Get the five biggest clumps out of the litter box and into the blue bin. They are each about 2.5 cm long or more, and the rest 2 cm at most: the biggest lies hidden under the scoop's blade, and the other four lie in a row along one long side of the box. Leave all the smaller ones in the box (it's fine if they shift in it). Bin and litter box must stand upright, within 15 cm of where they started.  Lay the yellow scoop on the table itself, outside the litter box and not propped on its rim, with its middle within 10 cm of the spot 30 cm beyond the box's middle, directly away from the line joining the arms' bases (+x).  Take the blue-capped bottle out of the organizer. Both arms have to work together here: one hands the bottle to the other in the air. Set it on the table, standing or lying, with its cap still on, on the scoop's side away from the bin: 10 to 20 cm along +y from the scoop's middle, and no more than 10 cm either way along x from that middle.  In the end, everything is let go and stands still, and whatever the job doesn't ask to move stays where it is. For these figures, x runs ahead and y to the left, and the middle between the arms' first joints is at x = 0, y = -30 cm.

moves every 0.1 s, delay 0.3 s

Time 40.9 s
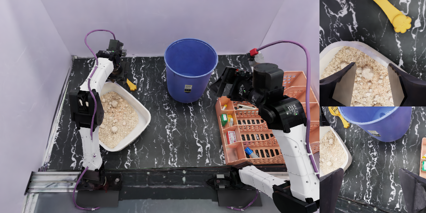C560 R550650363471546584591540510086 L441710416498589546598510484047

L496504467491542499505
L497506473492541499500
L498511481496535499500
L499514487499531498500
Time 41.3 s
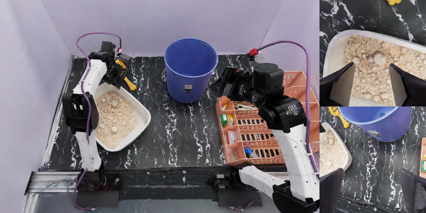C560 R550650363471546584591540510086 L438708409513592538585510448051

L499528481495523497500
L500535478494518497500
L502533478493512496500
L504529480493508496500
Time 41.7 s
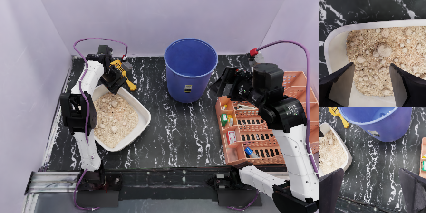C560 R550650363471546584591540510086 L435712405521594528565508424052

L505515488496505496500
L505509493497503496500
L505506493497502495500
L505506493497501495500
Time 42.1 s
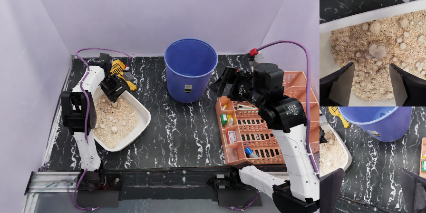C560 R550650363471546584591540510086 L434721400523596519556503417052

L505506492497501495500
L505506492497501496500
L504506493497501496500
L503504494498500497500
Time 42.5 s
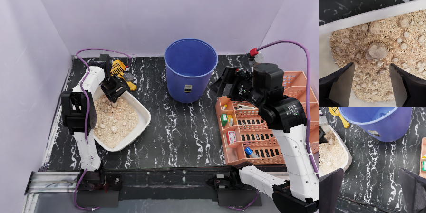C560 R550650363471546584591540510086 L434722400524595519555503416052

L502502497
L500501497
L500500500
hold
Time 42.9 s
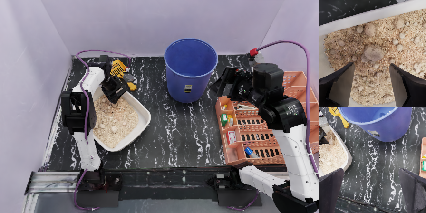C560 R550650363471546584591540510086 L435723398527595517554500416052

hold
L500506507503500501500
L501514513506500500500
L501521510504500501500
L502526506
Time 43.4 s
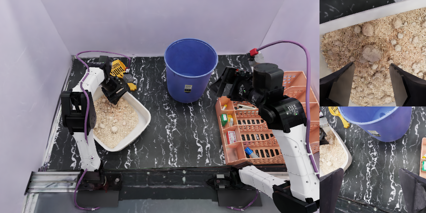C560 R550650363471546584591540510086 L435724398527595516554499416052

L501524501499500501500
L501525496497500501500
L501518497497500501500
L501512498
